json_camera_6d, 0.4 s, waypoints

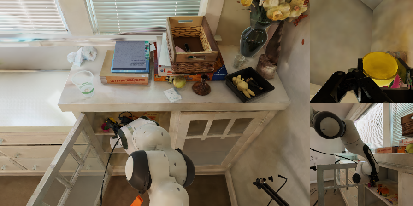R -262 116 1218, -56 -40 72, 60 40 69, 56. Camera 1143, 0 -61 -79
{"arm": {"position": [-0.262, 0.116, 1.218], "rotation": [0.571, -0.821, -0.019, 0.602, 0.403, 0.689], "gripper": 0.056}}

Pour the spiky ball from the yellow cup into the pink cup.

{"arm": {"position": [-0.201, 0.120, 1.205], "rotation": [0.440, -0.879, -0.184, 0.747, 0.244, 0.619], "gripper": 0.016}}
